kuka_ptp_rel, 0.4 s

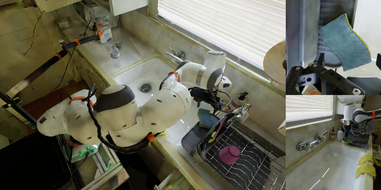R joints -78 57 78 -94 -73 99 1, 611 -317 296, -2 -27 -96, -18 95 -27, 88. Camera 60 -463 1006, 36 50 -79, 81 -59 0

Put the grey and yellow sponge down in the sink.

PTP_REL {A1 4.30, A2 1.92, A3 -1.90, A4 4.95, A5 -0.16, A6 -4.78, A7 -15.44}
GRIP(88.0)
